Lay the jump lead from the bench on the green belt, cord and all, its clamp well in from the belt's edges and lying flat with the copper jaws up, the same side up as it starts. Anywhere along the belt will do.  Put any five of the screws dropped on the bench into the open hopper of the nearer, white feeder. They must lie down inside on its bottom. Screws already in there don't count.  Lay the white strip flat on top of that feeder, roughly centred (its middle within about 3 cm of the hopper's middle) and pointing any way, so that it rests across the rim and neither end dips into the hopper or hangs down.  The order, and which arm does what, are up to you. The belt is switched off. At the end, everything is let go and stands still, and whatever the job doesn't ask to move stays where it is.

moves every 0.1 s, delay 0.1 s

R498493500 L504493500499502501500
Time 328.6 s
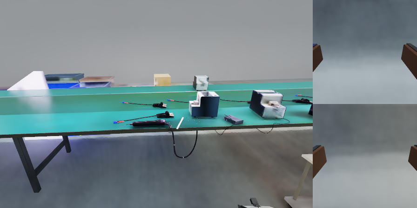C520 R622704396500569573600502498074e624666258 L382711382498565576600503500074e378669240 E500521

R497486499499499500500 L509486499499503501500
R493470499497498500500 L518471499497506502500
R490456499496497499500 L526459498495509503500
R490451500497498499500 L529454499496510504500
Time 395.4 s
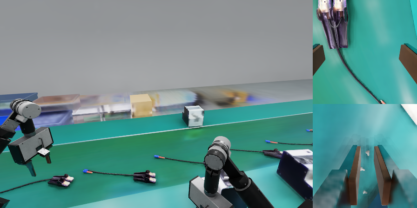C519 R540653342500600499445501584011e599633318 L368622384499600500483500401070e348604326 E500521

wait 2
R500502500
R499504500
R499505500
R500505500
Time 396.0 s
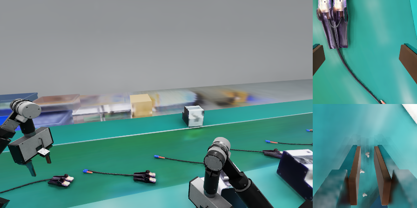C519 R540654342500600499445501584011e599634318 L368622384499600500483500401070e348604326 E500521

R500504500e494507493
R500503500e493507492
R499501499499500501488
R500500500500500500488
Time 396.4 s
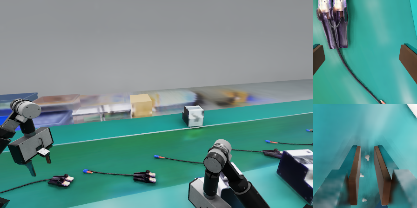C519 R540656342500600499445501584007e598636316 L368622384499600500483500401070e348604326 E500521

hold
hold
hold
R500495500500503500498
R500491500500505501498
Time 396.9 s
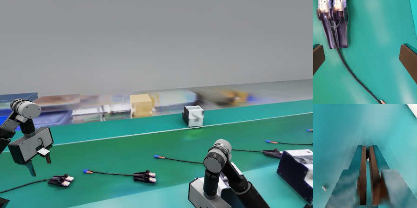C519 R540655342500600499446501584003e597636316 L368622384499600500483500401070e348604326 E500521

R499483500501511501498
R500475500501516501498
R499473500501516502498
R499473500501516502498e482491503
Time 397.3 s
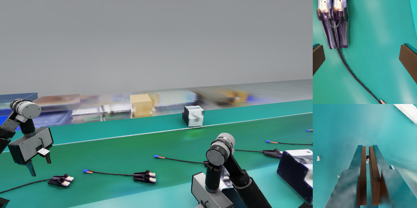C519 R540647342499600500463500593003e593633317 L368622384499600500483500401070e348604326 E500521

R499473501501516501498
R499473501501516501498
R500473502501516502498
R500473503501516502498
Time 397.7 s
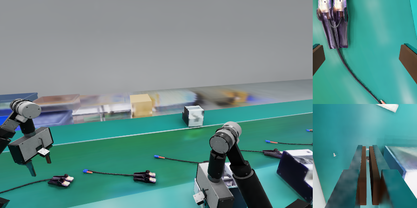C519 R540636342498600502488498599003e587629319 L368622384499600500483500401070e348604326 E500521

R502475507501516501498
R504476511501517501498
R506479515501517502498
R508482518501516502498
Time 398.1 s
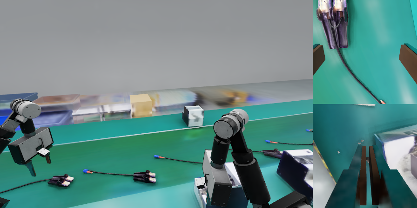C519 R542625346496600504514497599003e583622323 L368622384499600500483500401070e348604326 E500521

R509484519500516501498
R509484520500517501498
R509484520501517501498
R509485520501516501498
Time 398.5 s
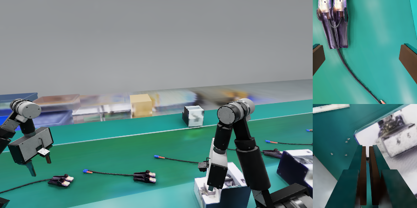C519 R546618355495600505539497592003e583616326 L368622384499600500483500401070e348604326 E500521

R506489514501511501498e506489507
R503493508501507501498
R502497504500504500498
hold
